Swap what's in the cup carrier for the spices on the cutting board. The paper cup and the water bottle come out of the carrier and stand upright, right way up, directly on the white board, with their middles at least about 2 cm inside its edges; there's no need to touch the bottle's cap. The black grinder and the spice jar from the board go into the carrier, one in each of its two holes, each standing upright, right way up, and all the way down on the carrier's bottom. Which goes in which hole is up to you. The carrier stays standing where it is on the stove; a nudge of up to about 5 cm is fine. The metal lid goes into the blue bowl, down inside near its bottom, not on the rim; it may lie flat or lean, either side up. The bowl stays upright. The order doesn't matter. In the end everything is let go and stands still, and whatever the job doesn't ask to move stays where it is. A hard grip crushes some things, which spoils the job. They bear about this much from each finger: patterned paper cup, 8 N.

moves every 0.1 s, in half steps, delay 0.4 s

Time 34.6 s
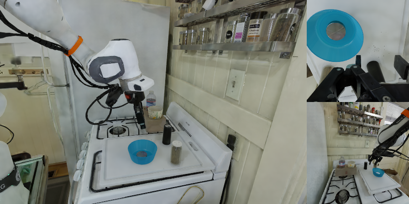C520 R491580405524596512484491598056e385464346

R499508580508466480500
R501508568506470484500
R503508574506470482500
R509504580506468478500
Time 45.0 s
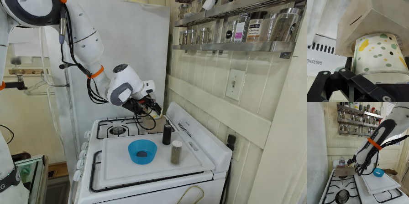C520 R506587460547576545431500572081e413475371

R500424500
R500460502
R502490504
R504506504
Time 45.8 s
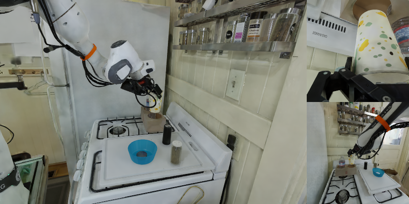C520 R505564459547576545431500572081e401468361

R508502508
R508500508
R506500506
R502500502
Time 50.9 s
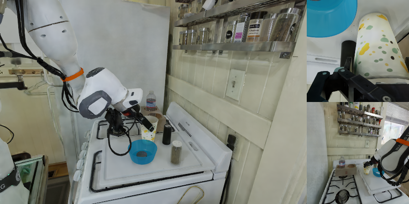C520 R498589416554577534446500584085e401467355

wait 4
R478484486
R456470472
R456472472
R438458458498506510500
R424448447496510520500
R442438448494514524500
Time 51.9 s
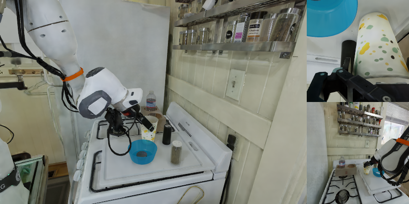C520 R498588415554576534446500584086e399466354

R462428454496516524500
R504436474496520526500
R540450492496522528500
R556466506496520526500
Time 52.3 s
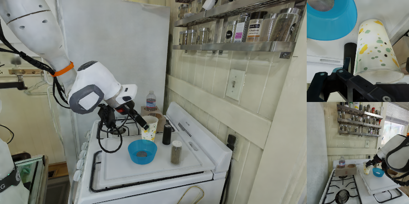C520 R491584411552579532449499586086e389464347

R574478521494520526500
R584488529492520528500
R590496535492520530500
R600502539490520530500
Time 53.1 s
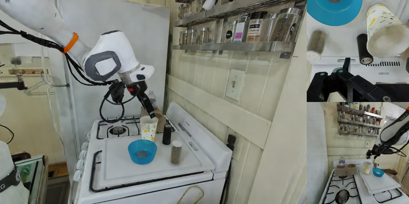C520 R501568408538590520467493594086e383464344

R556560528488514522482
R544552524490510518492
R530546518492508514500
R520540512492508512500
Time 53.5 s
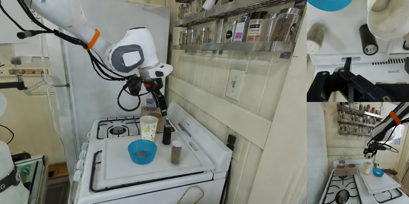C520 R513569412530595513476494597079e397465351

R512536508492506512500
R508532508492506510500
R506528508492504510500
R504528508492504508500
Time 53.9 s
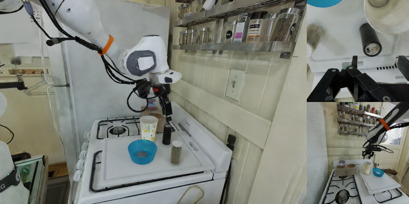C520 R519576414524597508482496598066e407469356

R502528508492504508500
R502528508494504508500
R500522508494502508500
R500516510494502508500
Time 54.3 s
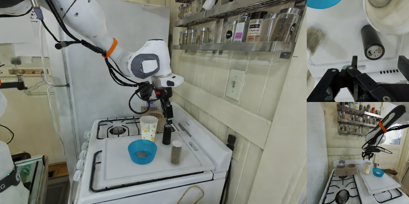C520 R520580414521598506485497599066e410470357

R500510508494502506500
R500508508496500506500
R498508508496500504500
R498510508496500504500
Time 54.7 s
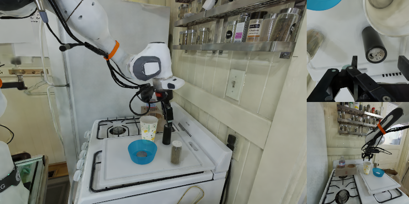C520 R520582414519598504486498599066e412471358

R498508508
R500506506
R502504502
R504500498
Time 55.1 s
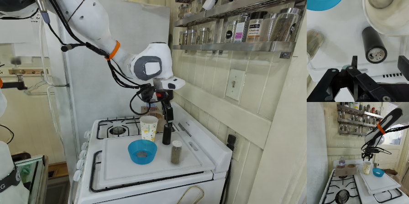C520 R520583414518598504487499599066e413471358

R502500496
R500498496
hold
hold
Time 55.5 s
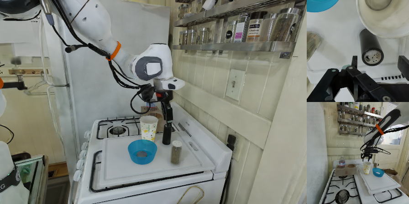C520 R520584416517599502487500599066e414472359

hold
R500510498
R502518498
R504522498
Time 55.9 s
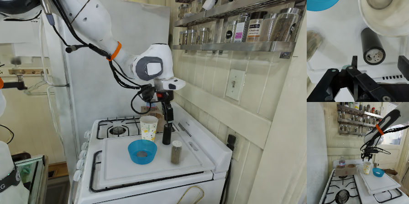C520 R521584415517599502487500599066e414472360

R504526498
R504526500
R506524502
R508520502
R508518504
R508518504
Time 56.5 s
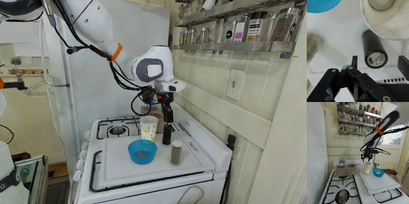C520 R520586415516599501487501599066e415473360

R506514504504500496460
R504510504504500496460
R504506504504500496460
R502504504504500496460
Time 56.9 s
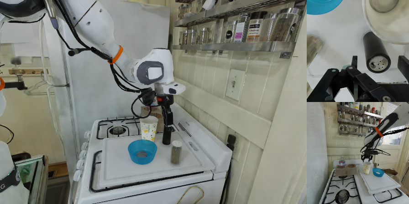C520 R520588414515599501487501599066e416473360

R502504504504500496460
R502504504504500496461
R502504504504500496462
R502504504504500496462
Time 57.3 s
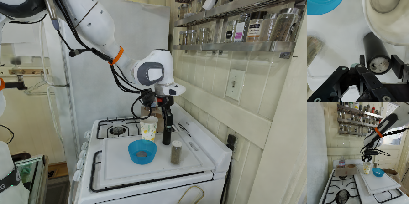C520 R520589414515599501487501599042e417474361

R502504502
R500504500
R498504500
R496504498
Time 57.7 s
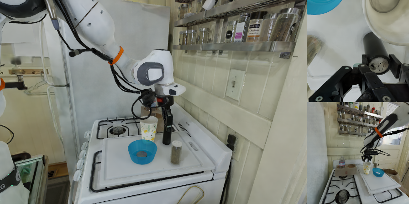C520 R521589414515599501487501599038e417474361

R496504498
R496504498
R494480500500498500490
R494456502500494500490
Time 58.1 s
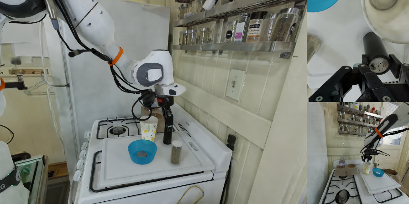C520 R521589415517599502487500599038e417474361

R484424528500480500490
R474396554500466502490
R461386584498456504490
R453390602498450506490
R455410604500452506490
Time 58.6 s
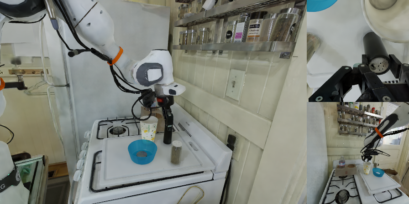C520 R521588415518598502486500599038e416473360

R459430596500454506490
R467448582498460506490
R469458580498460508490
R469464584498460508490
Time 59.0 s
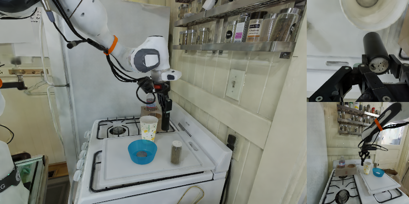C520 R517575427519598506468501595038e411471360

R471468584500462508490
R473482590500462508490
R473496592500460508490
R479500580498466508490
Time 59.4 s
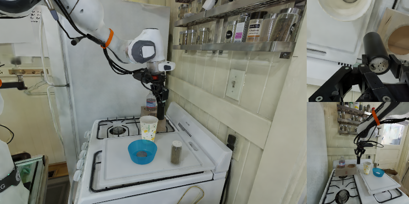C520 R511568440518598509450501587038e410471362

R484526562498470506490
R490548546498472506490
R498570528500480506490
R506576522502486504490
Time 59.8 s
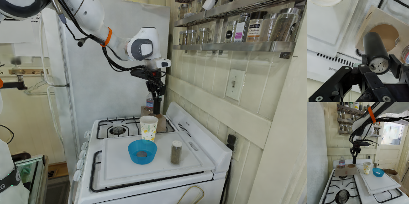C520 R507567452516598511436501577038e411472365

R508560516502490502490
R506550510502492500490
R506538508502492500490
R504532506500492500490
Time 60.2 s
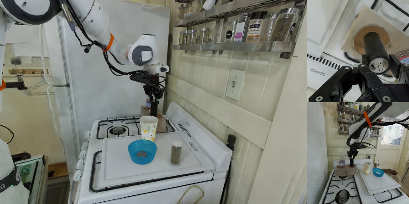C520 R504575458513599511429501570038e415475369

R504528504500494500490
R506520504500494498490
R508514504500494498490
R508510502500494498490
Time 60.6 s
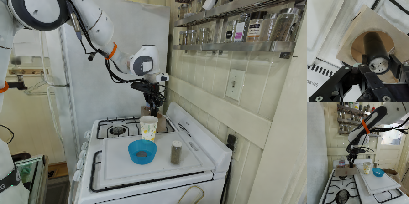C520 R504585459511599512428499570038e418478371

R508510502500494498490
R508510502500494498490
R508510502500494498490
R508510502498494498490
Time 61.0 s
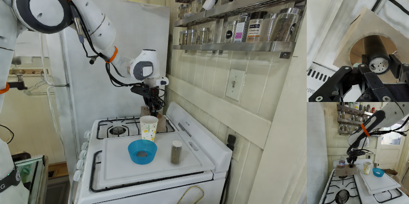C520 R504590459511599513428499569038e420479372

R508504500498494498490
R508504500498494498490
R508504500
R508504500
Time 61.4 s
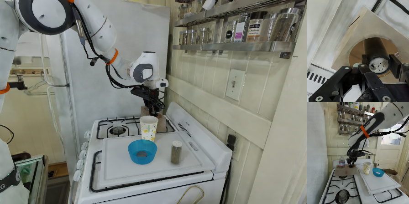C520 R504592459511599513428499569038e421480372

R508504500
R508504500
R508504500
R508504500
R506504500
R506504500
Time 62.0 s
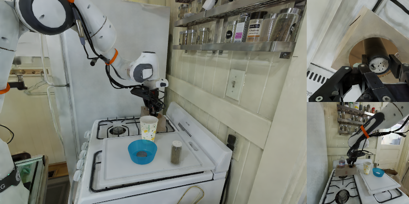C520 R504592459511599513427499568038e421480373

R504504502
R504504502
R502504502
R502504502
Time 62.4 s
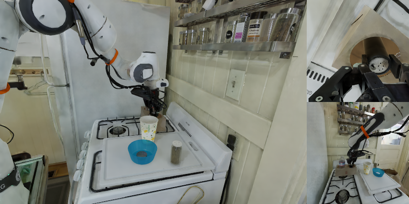C520 R504592459511599513426500567038e421480373

R502504500500500500516
R502504500500500500516
R502504500500500500516
R500500502500500500510
R498492506
R498486506
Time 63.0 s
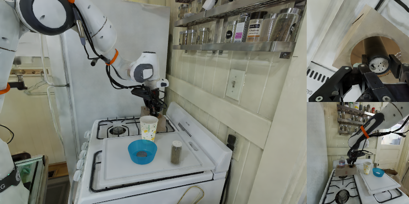C520 R505593459512599512426500567041e421480373

R498486506
R496490502
R496492498
R494494496
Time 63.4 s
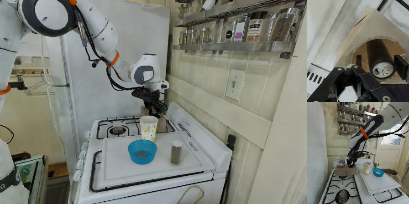C520 R505595459511599512426500567054e422481373

R494496496
R494496496
R494470494
R494444494500502500500
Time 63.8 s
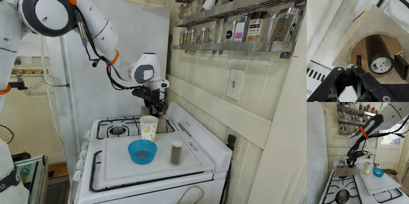C520 R506594460512598513426500567054e422481373

R480412502508502492500
R466392510516502486500
R440390520522500482500
R422398531528498478500
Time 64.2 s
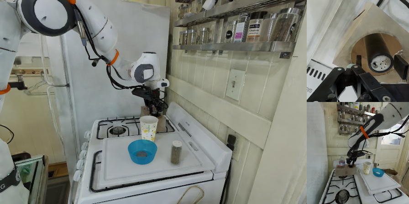C520 R506592460512598513426501567054e421480373

R424414547530498478500
R436424560532498480500
R458452550526500486532
R478476534518502492532
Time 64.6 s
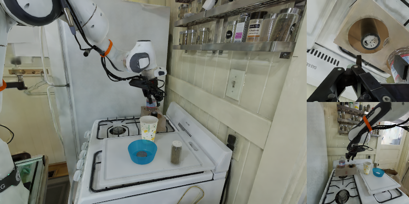C520 R503576463520596520425502566054e413475369

R492492520514504496529
R498498516512504498521
R498500518510504498513
R496498520510504498500
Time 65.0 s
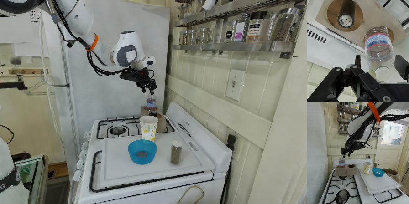C520 R495564472529590532423503563061e404470365

R496500518508504500500
R496504512508502500500
R498506508506502500500
R500506506506504500500
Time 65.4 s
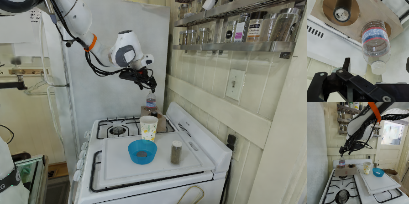C520 R494562474531588536423502563087e404470365

R500506506506504502500
R500506506506504502500
R498508504
R500506504
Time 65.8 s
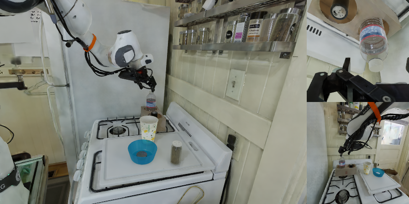C520 R494561475532587537423502563087e404470365

R500504504
R502502504
hold
hold
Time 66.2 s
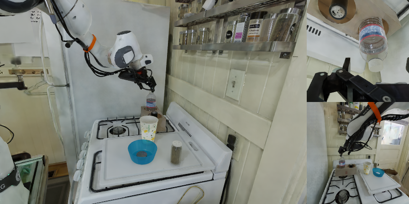C520 R494562476532587538423500564087e404470365

hold
hold
hold
hold
